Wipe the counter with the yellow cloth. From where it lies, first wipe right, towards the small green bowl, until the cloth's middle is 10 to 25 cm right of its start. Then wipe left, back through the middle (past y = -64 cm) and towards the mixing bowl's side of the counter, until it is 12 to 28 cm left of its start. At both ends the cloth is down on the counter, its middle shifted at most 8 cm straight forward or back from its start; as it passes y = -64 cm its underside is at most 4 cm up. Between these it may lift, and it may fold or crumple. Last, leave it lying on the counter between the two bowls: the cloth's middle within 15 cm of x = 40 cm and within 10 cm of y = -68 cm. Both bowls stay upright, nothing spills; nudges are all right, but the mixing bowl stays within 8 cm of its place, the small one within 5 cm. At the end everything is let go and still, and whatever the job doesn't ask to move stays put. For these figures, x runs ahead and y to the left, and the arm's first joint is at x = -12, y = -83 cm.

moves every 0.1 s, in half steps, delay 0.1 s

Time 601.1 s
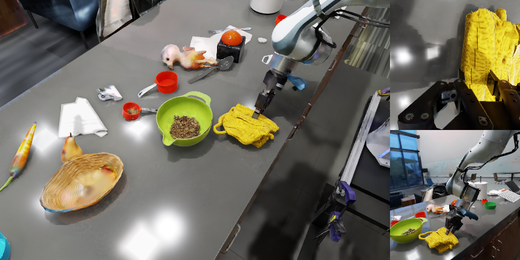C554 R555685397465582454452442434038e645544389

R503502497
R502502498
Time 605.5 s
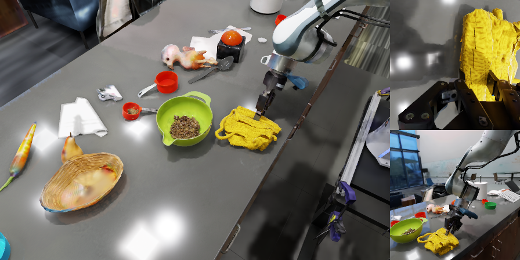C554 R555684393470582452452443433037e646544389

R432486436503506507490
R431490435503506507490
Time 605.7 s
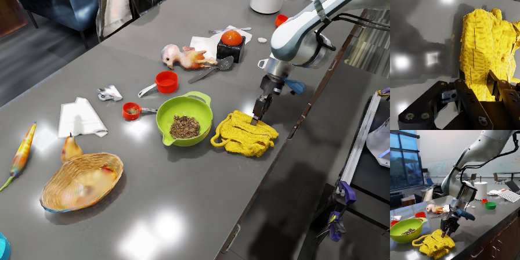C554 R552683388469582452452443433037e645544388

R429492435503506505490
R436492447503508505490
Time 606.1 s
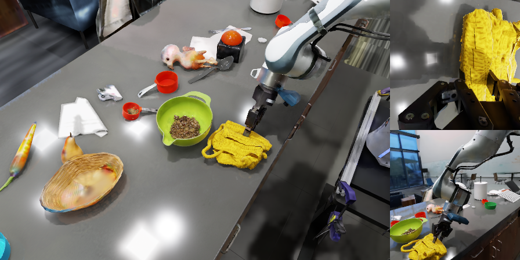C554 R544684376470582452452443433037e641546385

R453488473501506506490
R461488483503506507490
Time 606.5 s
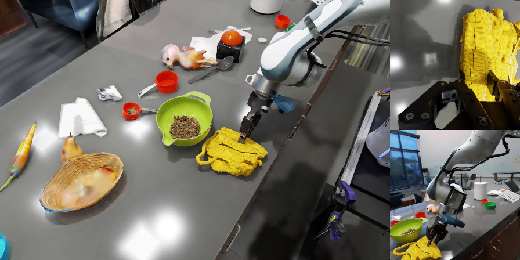C554 R540684370469582451452443433037e638547384

R495484532503506507490
R512484558503506507490
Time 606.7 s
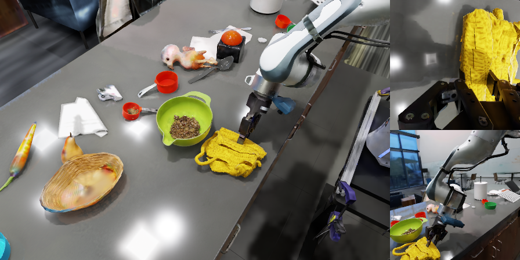C554 R539684370470582451452443433037e637547384

R515484563503506507490
R530482578503504507490
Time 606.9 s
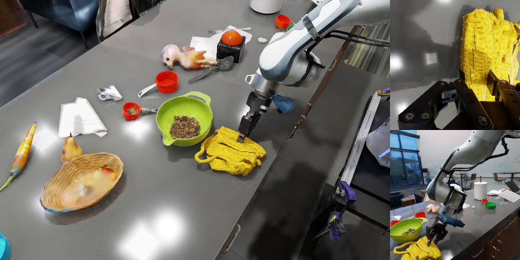C554 R539685372469582452451443434037e637547384

R540480585503500507490
R552476590501498506490
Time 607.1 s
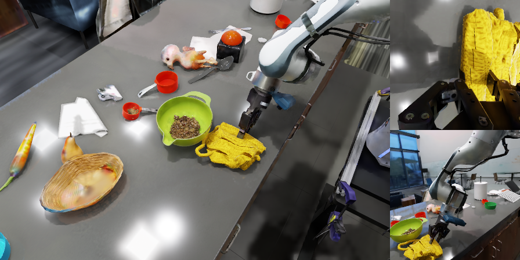C554 R540685377468582453450443435037e638547385

R560476596501498506490
R564476596501498506490
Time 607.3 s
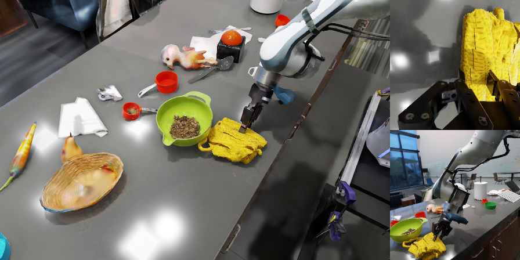C554 R543685383468583453449444435037e639547387

R567476595501498506490
R554476570501496506490
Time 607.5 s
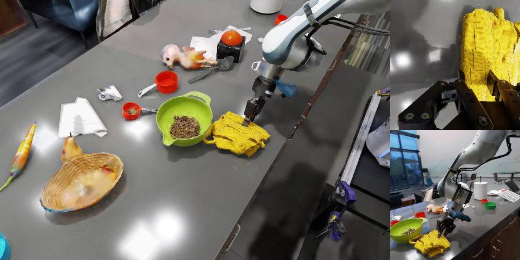C554 R547685390468583454449444435037e640546389

R553476567500496508490
R552476569500496508490
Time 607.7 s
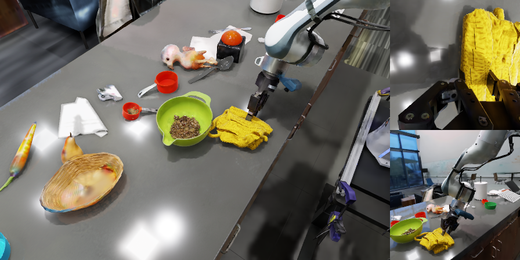C554 R550685396468583454449444435037e642546390

R558476579500496508490
R549476564501496506490
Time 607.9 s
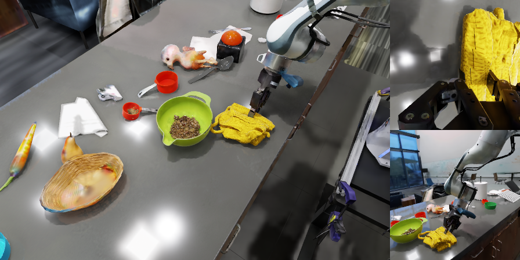C554 R553685401468583453449444435037e643545391

R550476569501498506490
R549476566500498508490
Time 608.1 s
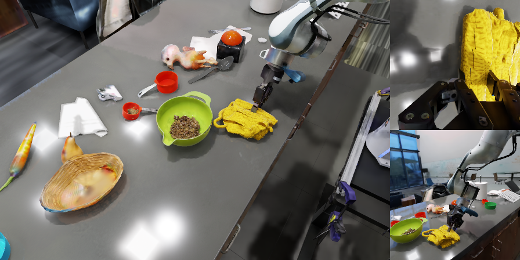C554 R556685406468583453449444435037e644545393

R549476566500496508490
R547478564502496509490
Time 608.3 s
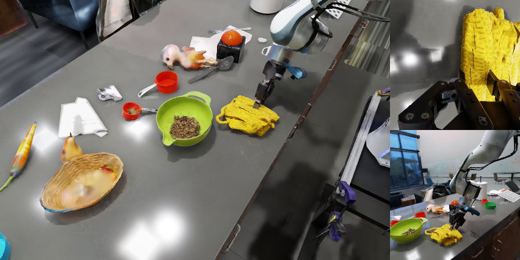C554 R559685411468583453449444435037e645545394

R535478545502496509490
R529478537502498509490
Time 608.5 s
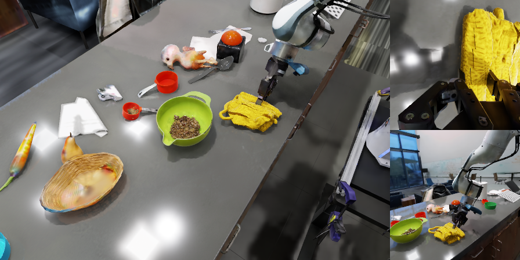C554 R562685415468582453449444435037e646545395

R526478532500496508490
R526478532501496506490
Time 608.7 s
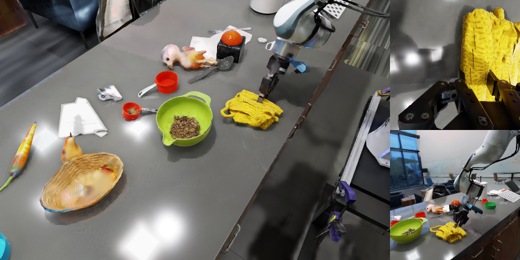C554 R563685417468582453449443435037e646545396

R526478532503496507490
R522478532502498509490
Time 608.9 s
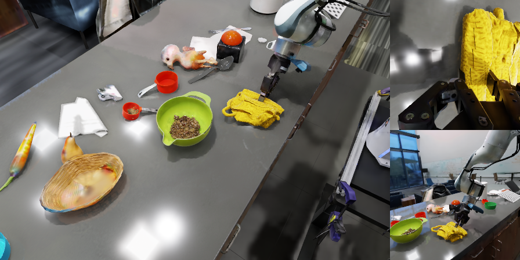C554 R564685419468582453449444435037e646545396

R518478531502498509490
R518478529500498508490
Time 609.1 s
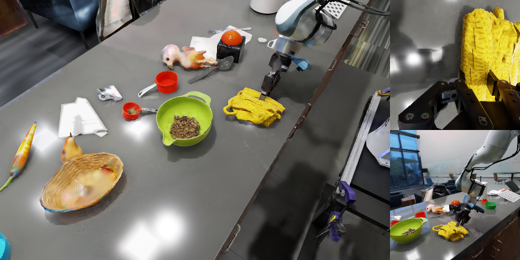C554 R565685420468583453449444435037e647545396

R516478528500498508490
R515478526502496509490
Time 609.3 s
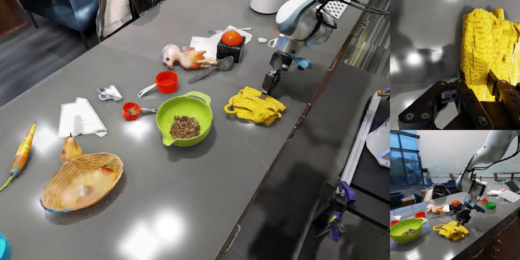C554 R566685422468583453449444435037e647545397

R510478521502496509490
R507478516502496509490
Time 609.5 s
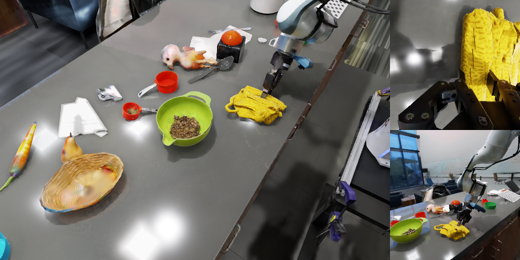C554 R567685423468583453449444435037e647545397

R505478513500496508490
R505478513500496508490
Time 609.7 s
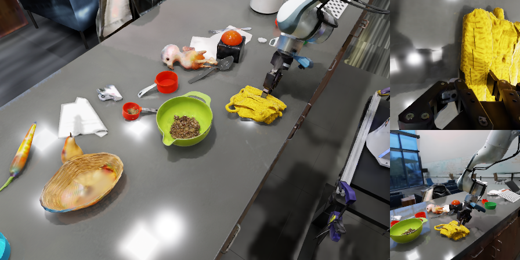C554 R567685423468583453449444435037e647545397

R505478513500498508490
R504478511502498509490
R502478509500498508490
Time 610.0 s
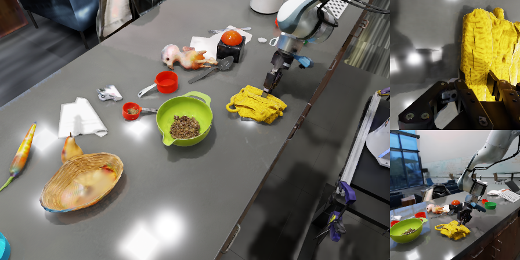C554 R568685424468582453449443435037e647545397

R499480504501498506490
R498484500
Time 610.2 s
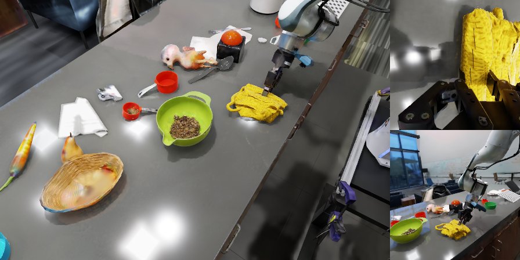C554 R568684425467582453451443434037e648544397

R499490496
R499496494
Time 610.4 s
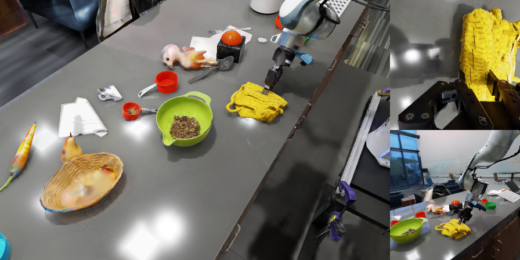C554 R568683425466582453452442434037e649544397

R501502494
R501504494
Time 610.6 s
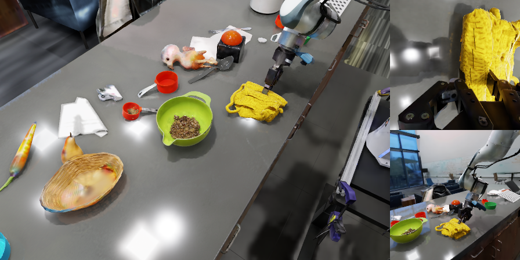C554 R568682425466582453452442434037e649544397

R501504494
R499504496
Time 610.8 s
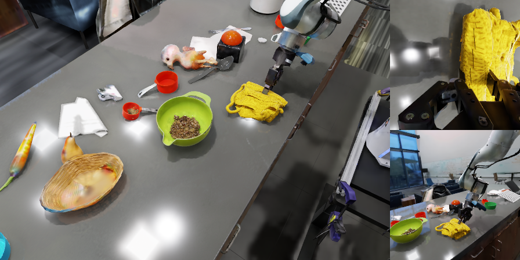C554 R568682425466582453452442434037e649544397

R498502498
hold
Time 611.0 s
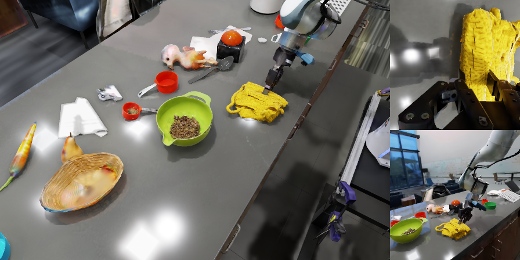C554 R568682425466582453452442434037e649544397

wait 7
R498500502500502500516
R498500502500502500516
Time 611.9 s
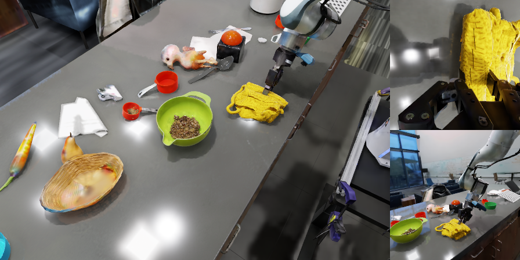C554 R568682425466581453452442434037e649544397

R500502502500502500516
R500502502500500500510
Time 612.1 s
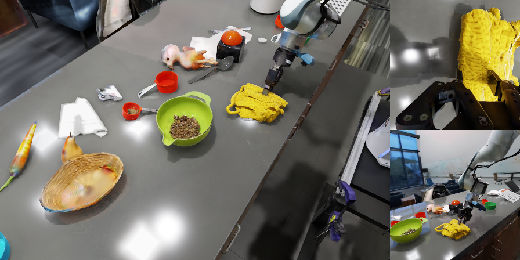C554 R568682424466581453452442434047e649544397

hold
hold
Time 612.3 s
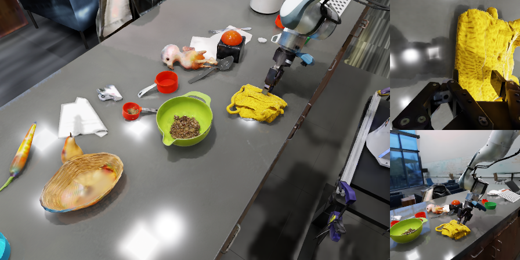C554 R568682424466581453452442435053e649544397

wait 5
R506480510
R513458517
R522414530500500498536
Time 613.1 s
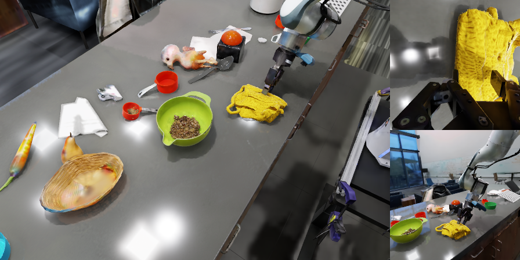C554 R568682425466581453452442434053e650544397

R530374540500502498536
R531354536496502499532
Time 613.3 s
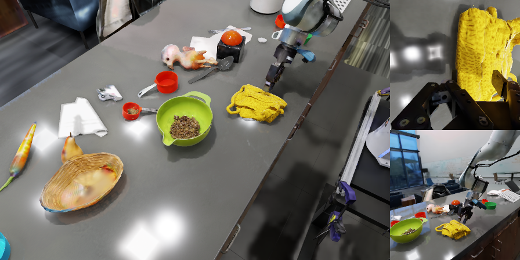C554 R569678427466582454453443433061e653543396

R530352529496504499523
R527396516496502499513
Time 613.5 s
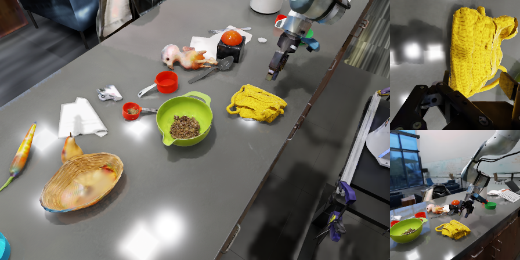C554 R570668430465582455453443433080e659541393

R521440505495502497500
R517476498495502495500
